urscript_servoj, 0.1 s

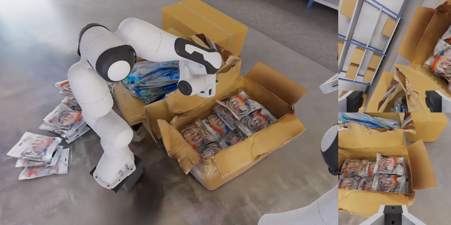R joints 21 5 -21 -106 32 117 -37, 618 -305 614, 17 44 -88, 93 -37 0, 0. L joints -11 -3 -13 -134 142 154 -38, 535 144 524, 93 -12 -34, -36 -32 -87, 75. Camera -297 -109 1257, 52 34 -78, 54 -84 0
servoj([0.3690, 0.0903, -0.3746, -1.8426, 0.5549, 2.0485, -0.6403]) # right
rq_move(255) # right
servoj([-0.1870, -0.0447, -0.2341, -2.3417, 2.4746, 2.6956, -0.6577]) # left
rq_move(9) # left

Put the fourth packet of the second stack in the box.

servoj([-0.1519, -0.1604, -0.1941, -2.3854, 2.4336, 2.7544, -0.6693]) # left
rq_move(0) # left
